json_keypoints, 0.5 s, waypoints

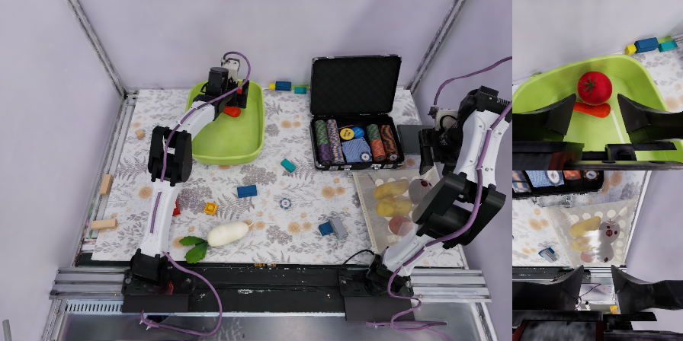R 267 -455 199, 19 1 -98, 0 -100 -1, 59. L 659 120 78, 83 -23 -50, -27 -96 0, 89. Camera -182 6 950, 51 2 -86, 1 -100 -2
{"right": {"points": [244.8, -457.0, 316.8, 267.1, -415.6, 199.5, 267.2, -494.8, 198.3]}, "left": {"points": [559.4, 148.0, 138.4, 644.8, 67.4, 78.5, 674.2, 172.7, 78.4]}}

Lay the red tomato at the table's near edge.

{"right": {"points": [244.8, -456.9, 316.6, 267.1, -415.3, 199.3, 267.2, -494.8, 198.1]}, "left": {"points": [576.4, 146.8, 110.5, 665.3, 64.6, 57.7, 694.9, 170.7, 57.4]}}
